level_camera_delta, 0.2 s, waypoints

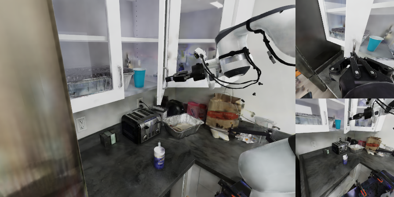R 99 153 705, -94 27 20, 20 -3 98, 9. Camera 738, 0 34 94, 100 0 0

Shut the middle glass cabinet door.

R449499509497510502491
